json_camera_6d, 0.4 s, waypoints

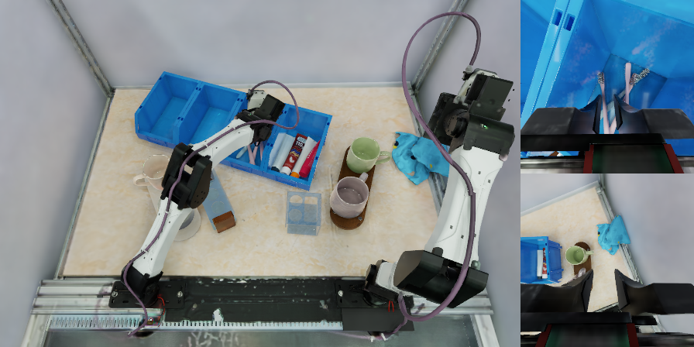R 425 -96 785, 29 -27 92, 92 33 -20, 45. L -36 -137 1144, -21 -26 94, 98 -3 21, 24. Camera 964, -3 -49 -87
{"right": {"position": [0.425, -0.096, 0.785], "rotation": [0.246, -0.907, -0.341, 0.924, 0.326, -0.198], "gripper": 0.045}, "left": {"position": [-0.036, -0.137, 1.144], "rotation": [0.027, -0.964, -0.265, 0.978, -0.030, 0.208], "gripper": 0.024}}

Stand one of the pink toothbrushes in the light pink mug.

{"right": {"position": [0.424, -0.096, 0.785], "rotation": [0.246, -0.908, -0.340, 0.925, 0.325, -0.198], "gripper": 0.045}, "left": {"position": [-0.047, -0.133, 1.159], "rotation": [-0.003, -0.953, -0.304, 0.968, -0.079, 0.236], "gripper": 0.024}}
